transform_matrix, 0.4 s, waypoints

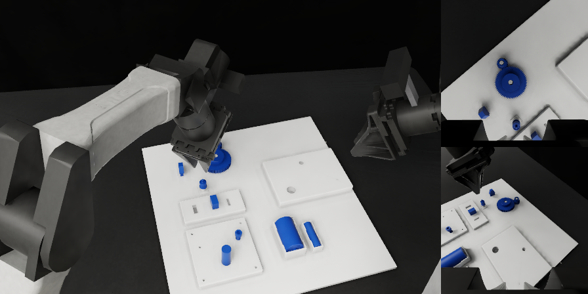R 360 -300 132, 41 71 -57, 87 -50 0, 24. L 394 -22 85, 35 -22 -91, -55 -84 -1, 21. Camera -126 4 706, 67 -8 -74, -13 -99 0
right matrix: 0.287 0.865 0.411 0.360 0.496 -0.502 0.708 -0.300 0.819 0.001 -0.574 0.132; gripper: 0.024
left matrix: 0.759 -0.549 0.350 0.394 -0.502 -0.836 -0.223 -0.022 0.415 -0.007 -0.910 0.085; gripper: 0.021

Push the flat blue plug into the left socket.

right matrix: 0.285 0.865 0.412 0.361 0.499 -0.501 0.707 -0.301 0.818 0.004 -0.575 0.132
left matrix: 0.899 -0.172 0.404 0.422 -0.153 -0.985 -0.079 -0.001 0.411 0.010 -0.911 0.085; gripper: 0.023
